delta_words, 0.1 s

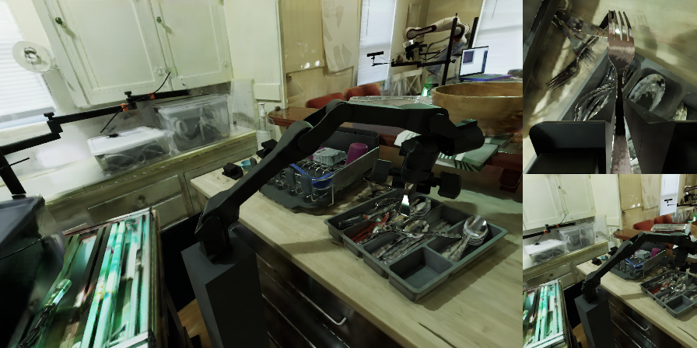R 355 367 560, 13 90 42, 86 11 -50, 8. Camera 442, -5 43 90, 99 11 0

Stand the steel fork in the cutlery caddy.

R left 1 up 4 away 2 tipaway 0 close 5
